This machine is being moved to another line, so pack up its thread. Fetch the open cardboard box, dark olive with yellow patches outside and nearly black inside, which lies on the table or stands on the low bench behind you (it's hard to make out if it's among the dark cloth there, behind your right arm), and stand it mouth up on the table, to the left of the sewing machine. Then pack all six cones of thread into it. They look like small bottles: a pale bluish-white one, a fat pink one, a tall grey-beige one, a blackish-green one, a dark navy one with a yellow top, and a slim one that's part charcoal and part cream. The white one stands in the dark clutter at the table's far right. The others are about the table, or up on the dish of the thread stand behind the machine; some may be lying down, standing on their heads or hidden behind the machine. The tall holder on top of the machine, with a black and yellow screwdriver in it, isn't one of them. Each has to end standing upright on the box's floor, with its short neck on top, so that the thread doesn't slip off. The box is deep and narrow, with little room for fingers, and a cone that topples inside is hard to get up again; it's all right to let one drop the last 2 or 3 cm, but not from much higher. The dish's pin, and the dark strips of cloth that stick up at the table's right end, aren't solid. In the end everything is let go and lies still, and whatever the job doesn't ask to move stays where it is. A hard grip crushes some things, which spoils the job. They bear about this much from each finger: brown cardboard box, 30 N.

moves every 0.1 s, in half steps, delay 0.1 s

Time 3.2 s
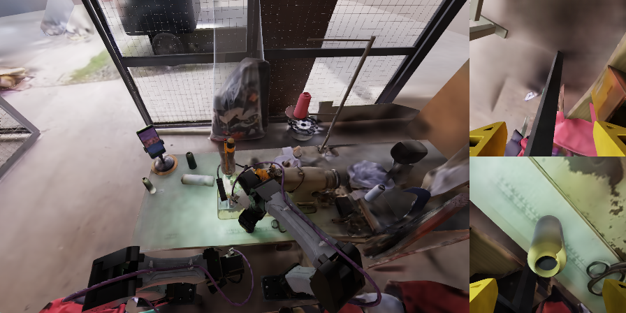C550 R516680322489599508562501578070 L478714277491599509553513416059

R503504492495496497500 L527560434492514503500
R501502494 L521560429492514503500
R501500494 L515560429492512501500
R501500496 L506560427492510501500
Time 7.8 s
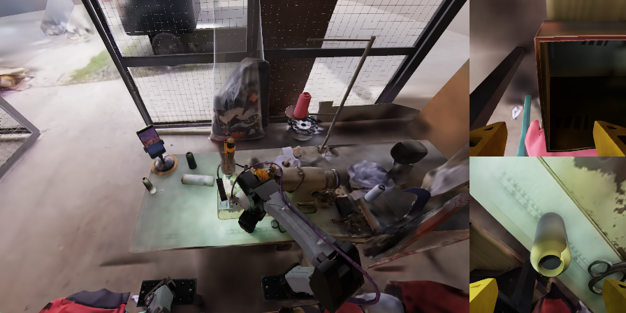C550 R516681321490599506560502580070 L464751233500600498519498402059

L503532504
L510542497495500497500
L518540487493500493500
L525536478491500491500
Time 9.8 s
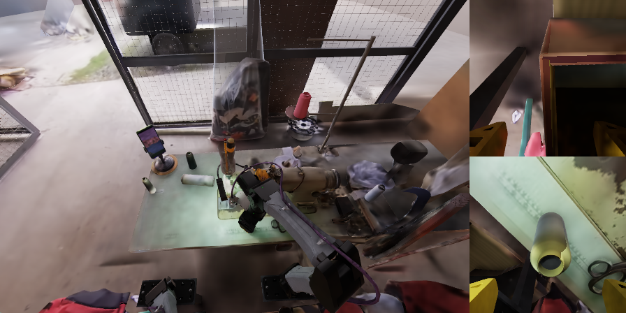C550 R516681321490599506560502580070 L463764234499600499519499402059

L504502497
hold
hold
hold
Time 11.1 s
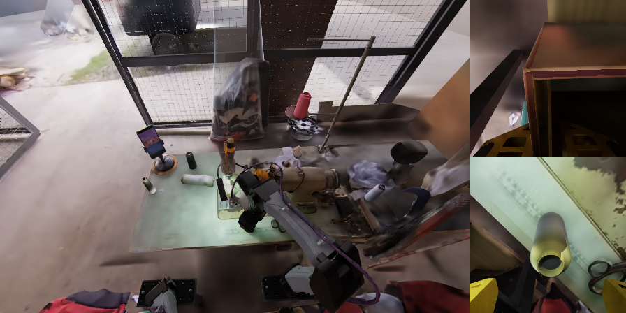C550 R516681321490599506560502580070 L464765233500600498519498402012

L498498500500500500493
hold
L496500503
L498500502
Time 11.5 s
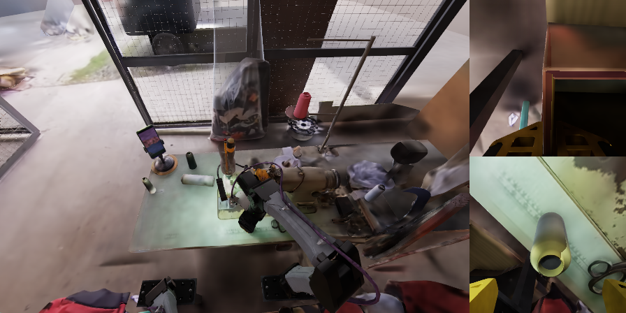C550 R516681321490599506560502580070 L464765233500600497519497402004

L498500502
L498500502
L496500503
L498500502
L498500502
L499500504
L498500502
L496500503
L496500503
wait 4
L500490500
L500480500
L500466500
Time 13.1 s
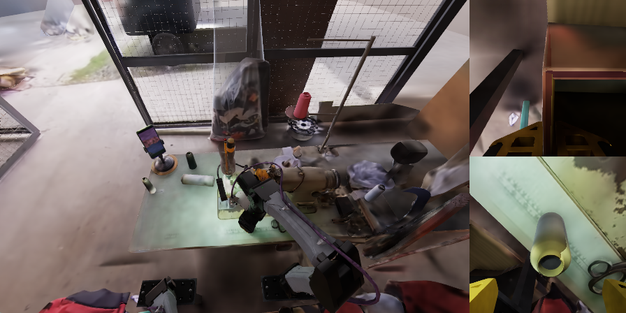C550 R516681321490599506560502580070 L464765233500600498519498402004

L502454498
L509448493
L516448486
L516448486
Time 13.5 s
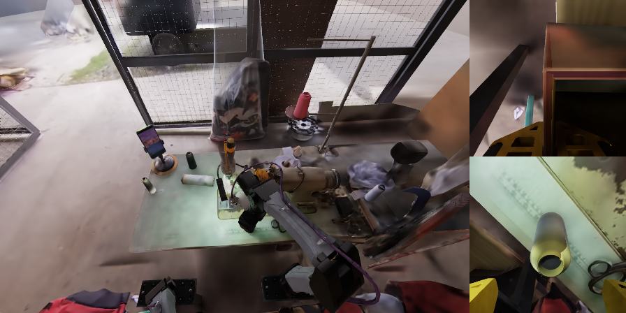C550 R516681321490599506560502580070 L462759235498600499519500402004

L512448486
L509448489
L509450491
L509450491
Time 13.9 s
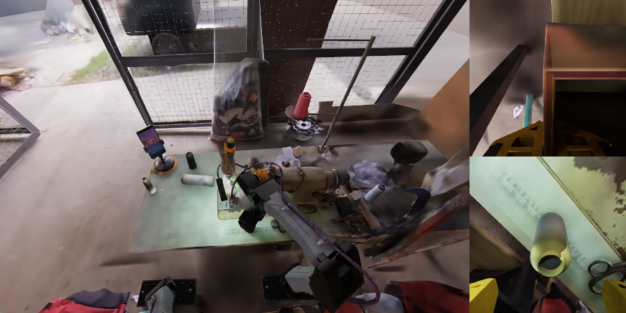C550 R516681321490599506560502580070 L462752235499600499519499402004

L511450490
L524444485500500498500
L538440481
L558432482502498498500
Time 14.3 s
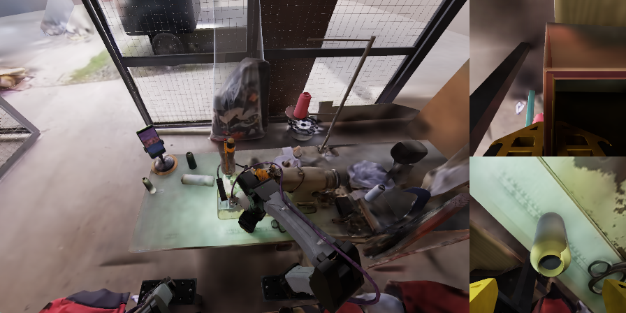C550 R516681321490599506560502580070 L462746235498600500519501402004

L576426484
L582420497501498494500
L578418508
L567416521499502494500
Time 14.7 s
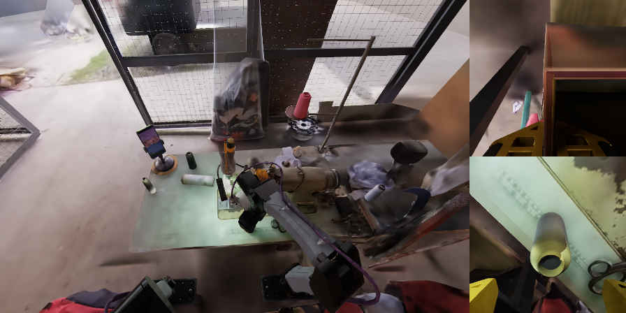C550 R516681321490599506560502580070 L472737234498600500524501403004

L562414528499504494500
L557412537497504492500
L556410539494506489500
L550408544494506487500
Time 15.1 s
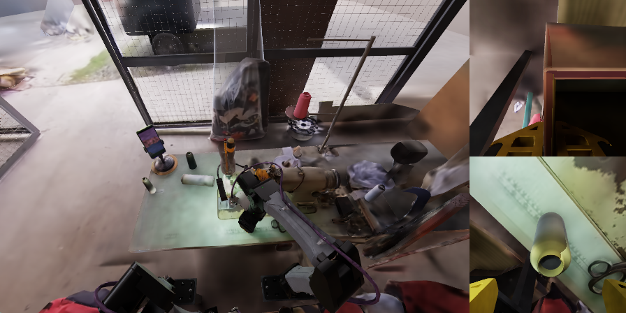C550 R516681321490599506560502580070 L479728240499600501528501404004

L545406546492506485500
L539406549492506483500
L537404551491506481500
L531404552491508481500
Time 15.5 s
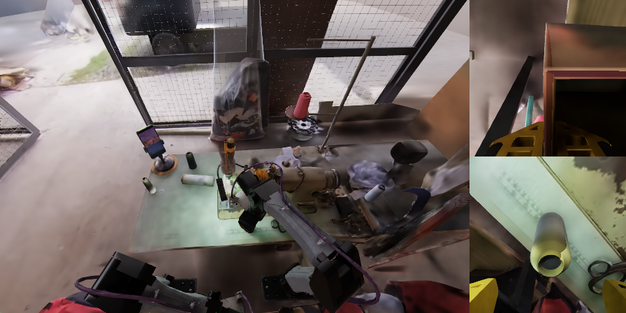C550 R516681321490599506560502580070 L484717249503600499531499405004

L531402550491508479500
L525402549489508479500
L519402548489510477500
L512400547489510475500
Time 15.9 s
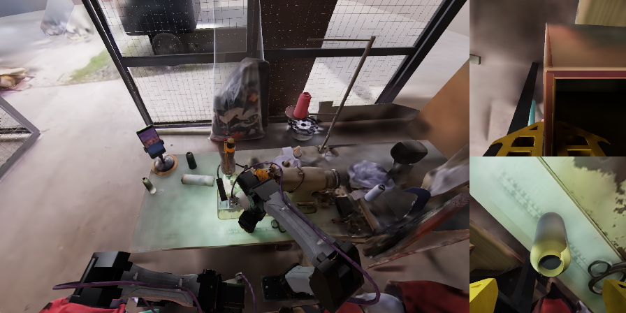C550 R516681321490599506560502580070 L485707260508600499534496406004

L510400547489510475500
L506398546489510475500
L504400546488508473500
L500400544490508473500
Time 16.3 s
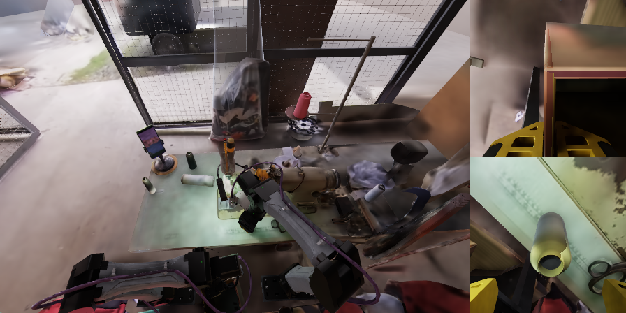C550 R516681321490599506560502580070 L484697271513599496537492408004

L496400543490508471500
L492400542490508471500
L488402542492506471500
L481404541494504473500
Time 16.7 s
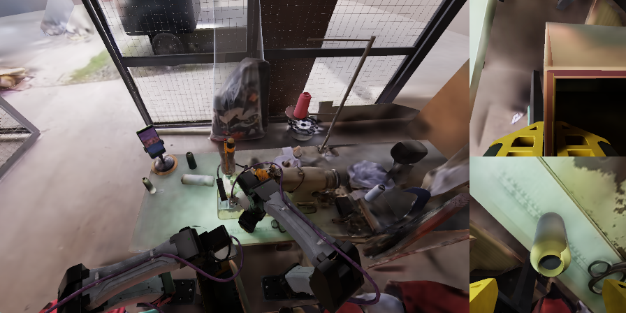C550 R516681321490599506560502580070 L480687282519598494542487410004

L475408538495500475500
L469414539495494478500
L465420537497490480500
L461430538498484484500
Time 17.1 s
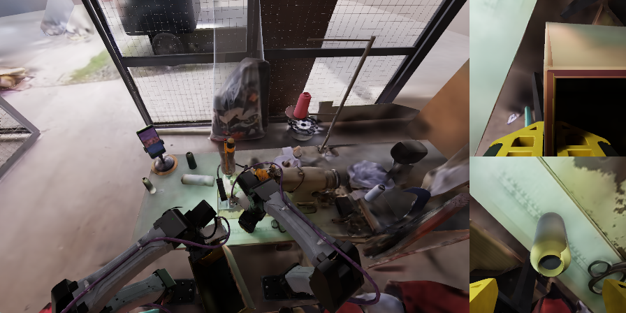C550 R516681321490599506560502580070 L473678292523597495550483415004

L457438540498480488500
L453446539497476492500
L449448539499474496500
L445454538500472500500
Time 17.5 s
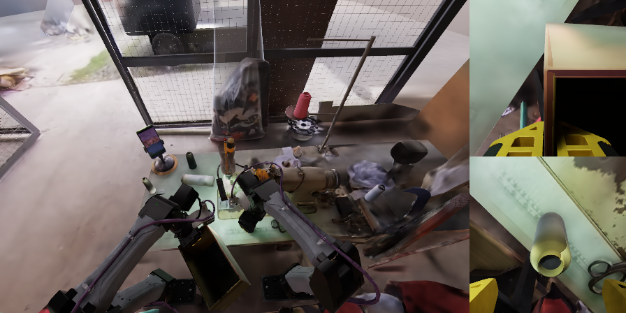C550 R516681321490599506560502580070 L463673301523597497564483425004

L438458537500472502500
L432464537501472506500
L428466536501472508500
L428470536501472510500
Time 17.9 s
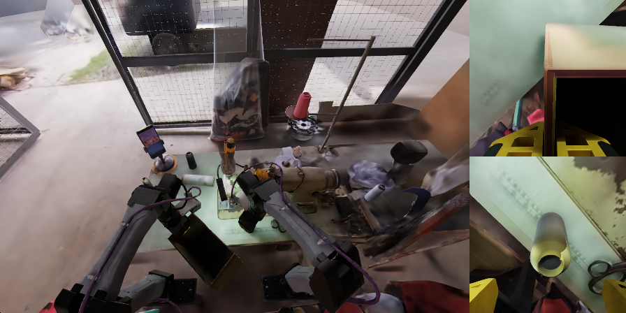C550 R516681321490599506560502580070 L452671308519598499578484440004

L426472536502472512500
L426474538502470514500
L424474539502470514500
L427476544502466514500
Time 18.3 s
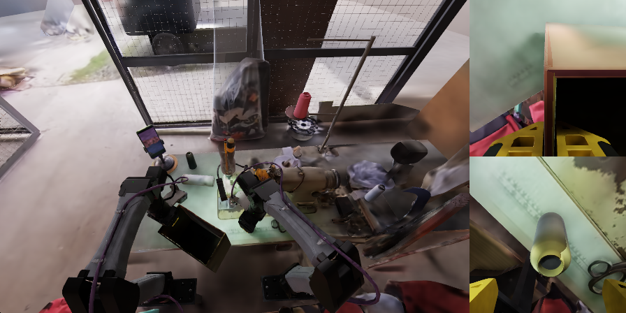C550 R516681321490599506560502580070 L440671315511599499589490456004

L428476548502462512500
L433478556502456512500
L438480563503450510500
L450482561505452507500
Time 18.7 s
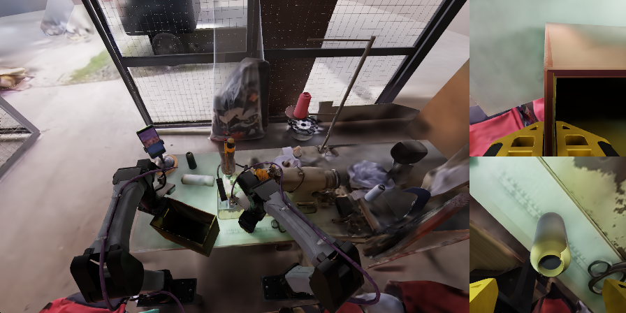C550 R516681321490599506560502580070 L428671323504600497596495474004

L459482558509454505500
L469486551510460503500
L476488548512466502500
L483492537512476502500
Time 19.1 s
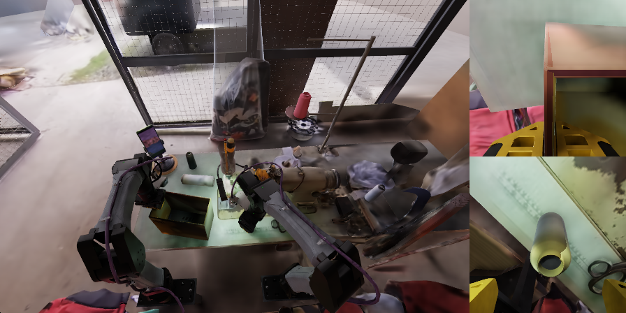C550 R516681321490599506560502580070 L422674330502600494600498494004

L490494530514482502500
L493494523514488500500
L494498517512492500500
L495502511510494499500
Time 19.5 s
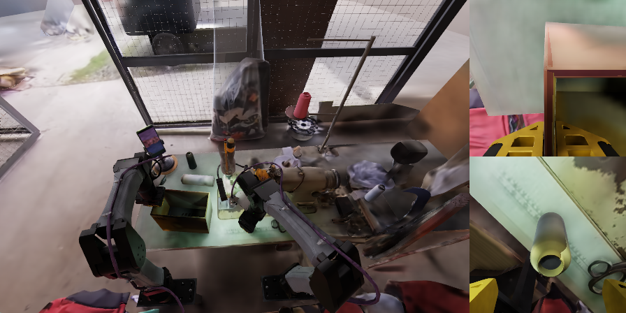C550 R516681321490599506560502580070 L421676333501600496600499501004

L497502510510496499500
L497502510510496499500
L500502512510496499500
L499498510510496501500
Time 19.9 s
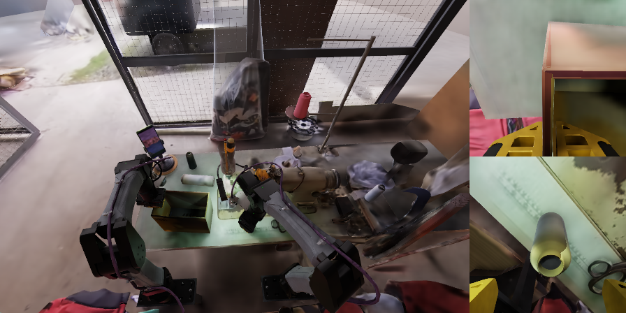C550 R516681321490599506560502580070 L421678333502600496600499502004

L497492510510496501500
L497492510510496501500
L497492510510496501500
L497492510510496501500
L497492510508496501500
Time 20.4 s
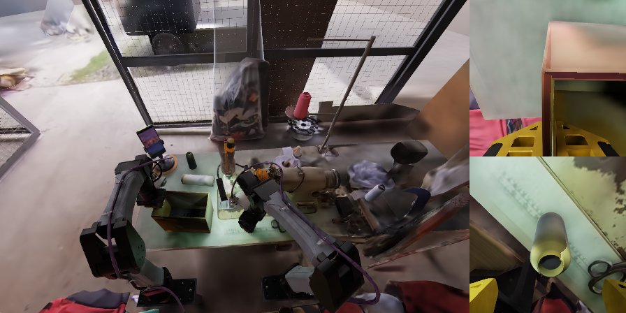C550 R516681321490599506560502580070 L421679333502600496600498502004

L499492510508496501500
L499492510508498501500
L499492510508498501500
L499492508506498501500
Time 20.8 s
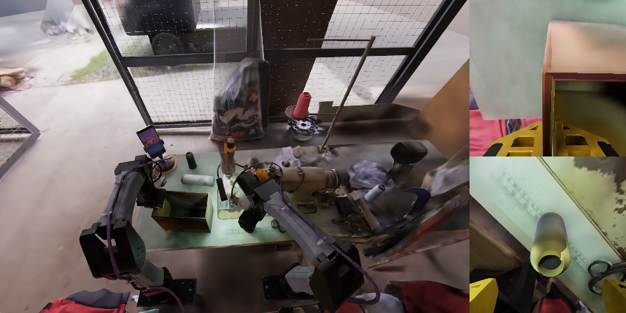C550 R516681321490599506560502580070 L421679333502600497600498502004

L499492506
L498490502
L498490502
L500490502
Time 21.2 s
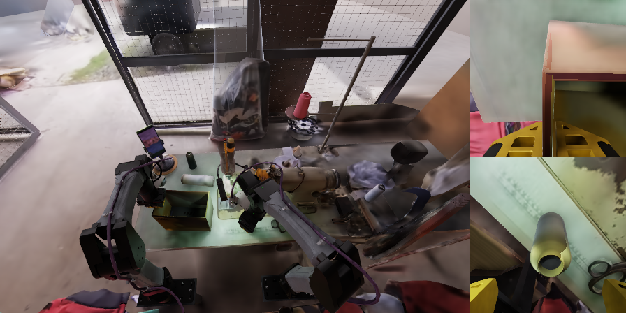C550 R516681321490599506560502580070 L421679333502600498600498503004

L500492502
L498492502
L498492502
L500494502
L498494502
L498494502
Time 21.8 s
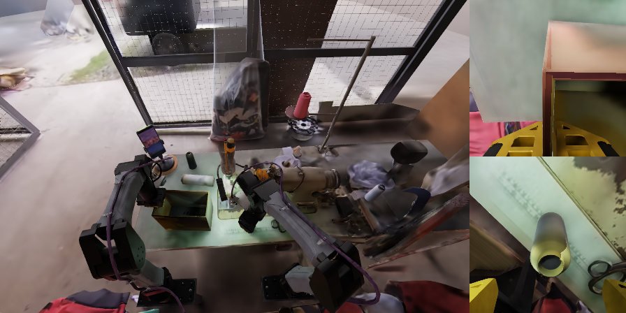C550 R516681321490599506560502580070 L421678334501600499600499504003

L498496502
hold
hold
hold
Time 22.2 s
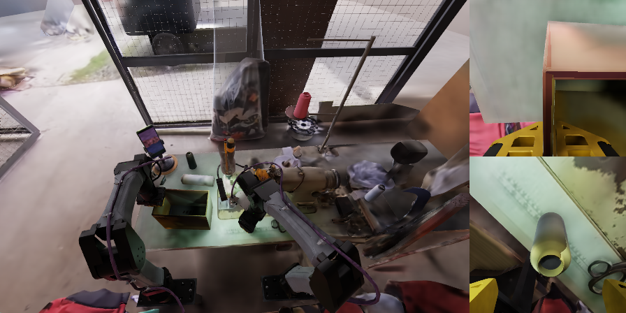C550 R516681321490599506560502580070 L420678334501600500600499504003

hold
L500500498500502500526
L500500498500502500526
L500502498500502498516
L501504496
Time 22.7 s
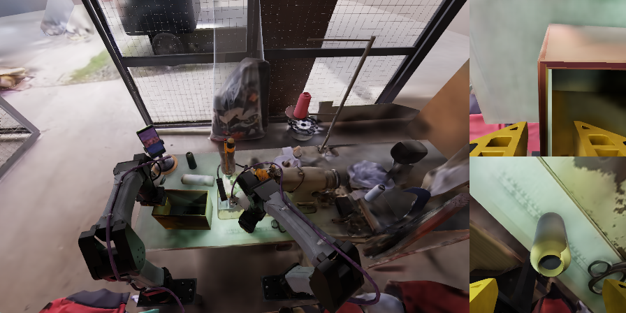C550 R516681321490599506560502580070 L420677334501600501600499504028

L501506496
L502506498
L504506497
L504506497
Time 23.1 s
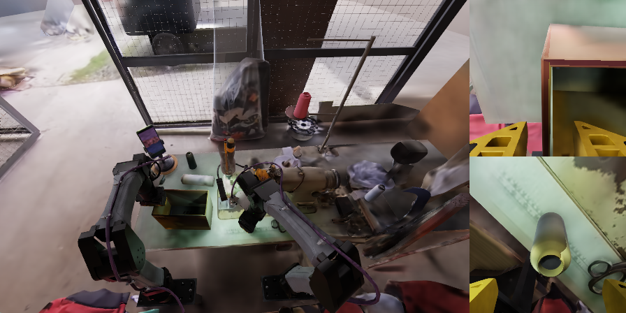C550 R516681321490599506560502580070 L420677334501600501600499504028

L504496497
L502486498
L501456496
L503432494
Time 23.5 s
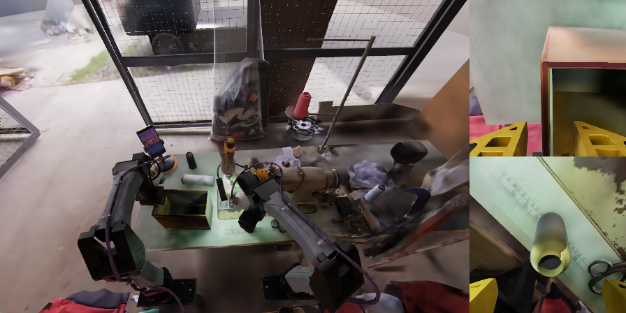C550 R516681321490599506560502580070 L420675335501600503600499503028

L508432499498500498500
L513448504499500496500
L522476525499502494540
L527490549503502494540
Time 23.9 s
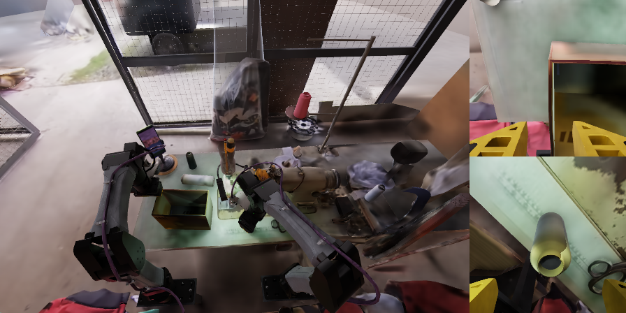C550 R516681321490599506560502580070 L419662339500599512600500503037

L530506573505502493526
L536516584505502493505
L534522590507500495500
L532526599509500495500
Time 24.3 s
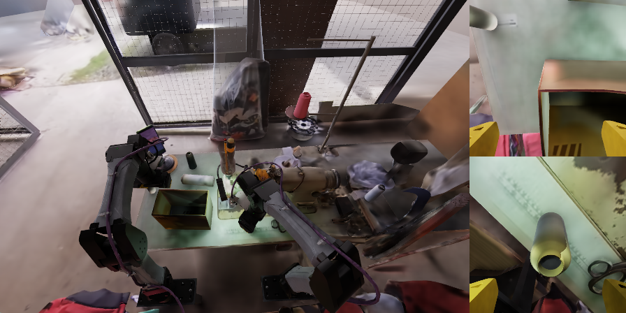C550 R516681321490599506560502580070 L422661348502599516600498500072

L532530601512498496500
L530534605514498496500
L532538605514498498500
L533540607516500498500
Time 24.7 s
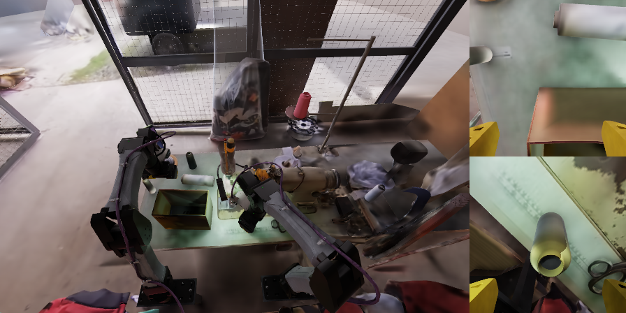C550 R516681321490599506560502580070 L426664361503598521600497498072

L533540609516500498500
L533542609516500498500
L533542609518498498500
L533546607518498498500
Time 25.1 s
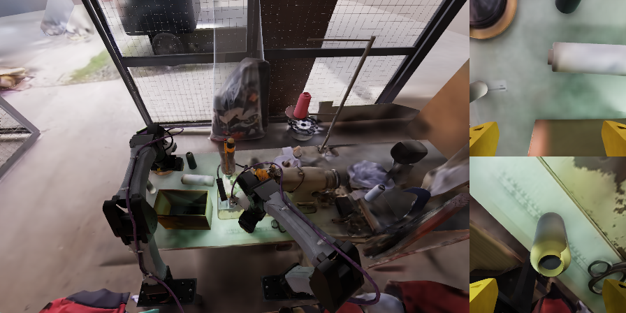C550 R516681321490599506560502580070 L429668374503596528600498496072

L534546604518498500500
L535544606518500500500
L531542597516500500500
L528538587516498500500
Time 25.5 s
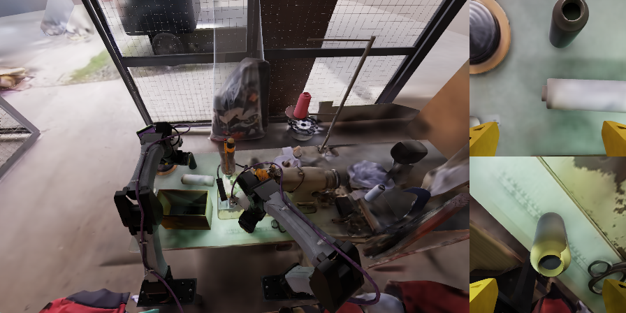C550 R516681321490599506560502580070 L432673387504594535600498494072

L524536573512498500500
L523532565512496500500
L522530558510498501500
L521532550508496499500
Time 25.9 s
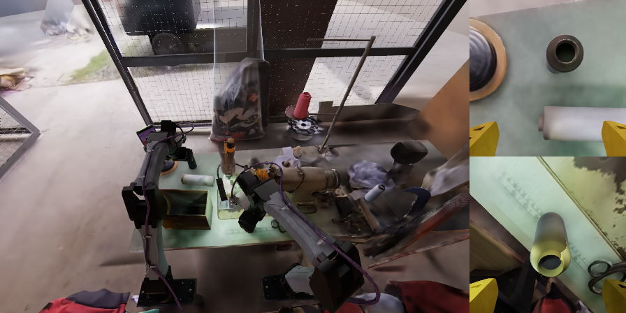C550 R516681321490599506560502580070 L434676396504591540600498493072

L518532546506496499500
L518532542506496499500
L520532540506498501500
L521530537506498501500
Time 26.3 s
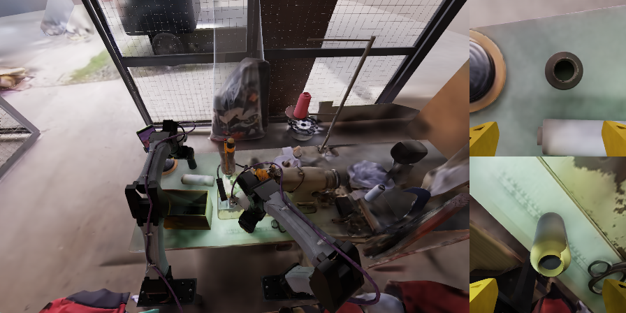C550 R516681321490599506560502580070 L434677399504590543600498494072

L522532539506498501500
L520532542506498501500
L517530536
L514528530
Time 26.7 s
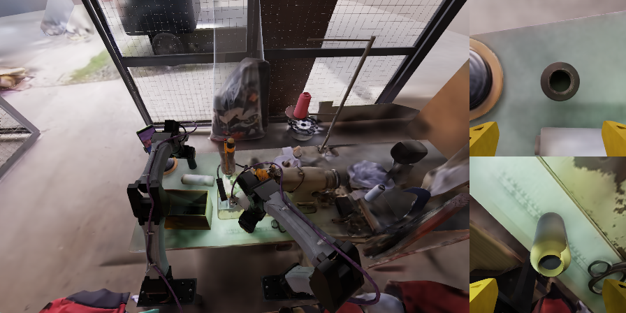C550 R516681321490599506560502580070 L435678402505590544600498493072

L515526524
L515524522
L515524522
L515526522
L513524518
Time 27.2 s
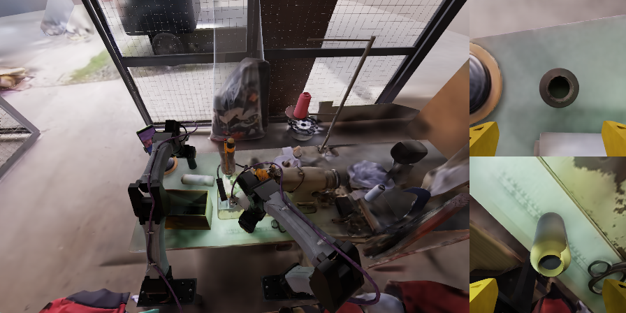C550 R516681321490599506560502580070 L436679403505589545600498493072

L506516511
L497504506
L492496503
L494496501
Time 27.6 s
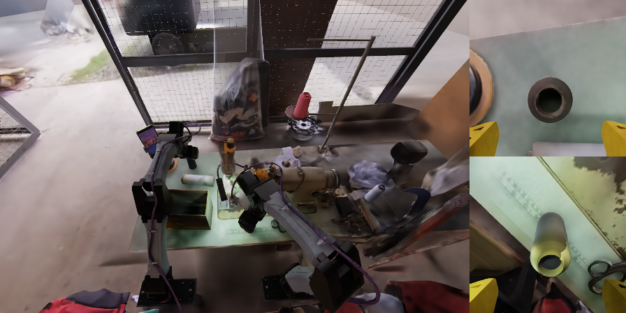C550 R516681321490599506560502580070 L438682405505589545600498493072

L496496499
L498496498
L498498498
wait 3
L501512506
L502524512
L502532516
L502536518
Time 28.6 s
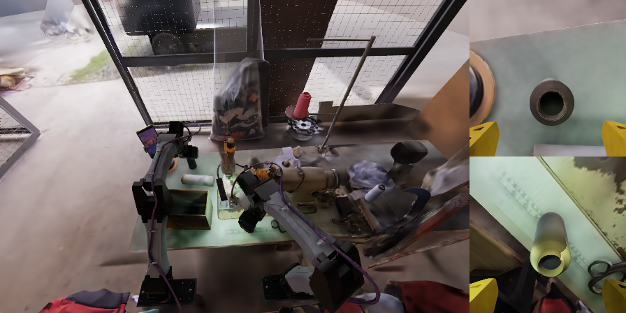C550 R516681321490599506560502580070 L438682406504589546600499494072

L502534518
L502528516
L502522516
L502516512
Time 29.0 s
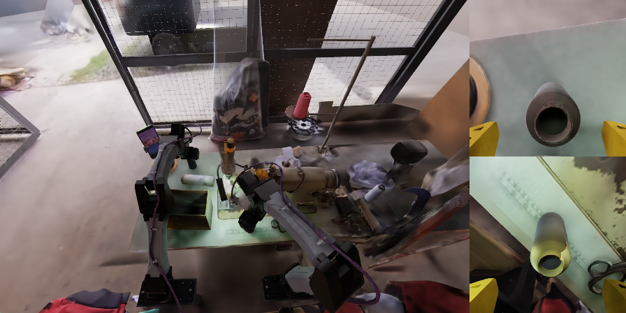C550 R516681321490599506560502580070 L438687408504589545600499494072

L502518512
L504520512
L503518510
L503516508
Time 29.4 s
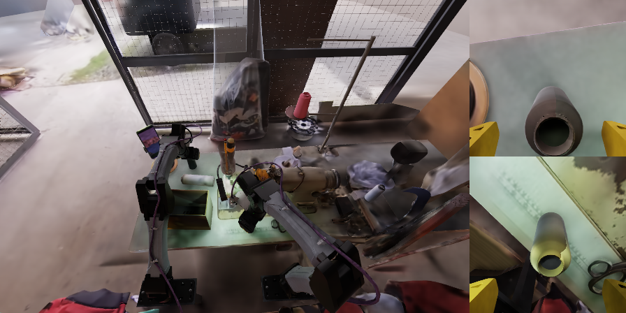C550 R516681321490599506560502580070 L438688409504589546600499494072

L503512506
L503508506
L503508506
L503510506
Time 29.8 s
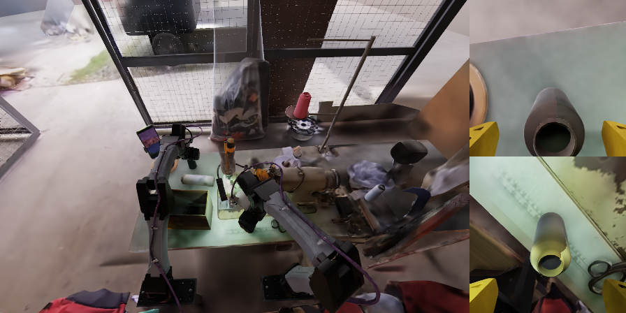C550 R516681321490599506560502580070 L438689409504589546600499494072

L503510504
L502508500
hold
hold
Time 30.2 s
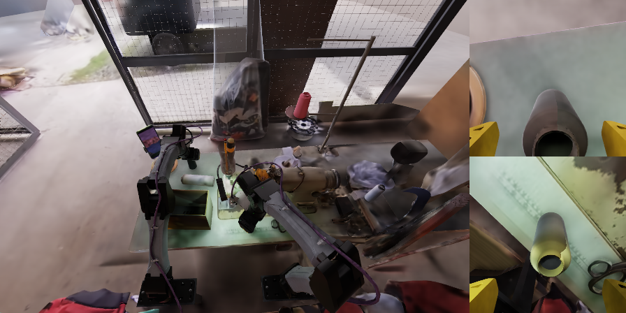C550 R516681321490599506560502580070 L438690410504589546600499494072

hold
hold
L502500498498500498460
L502500498498500498460
L502500498498500500460
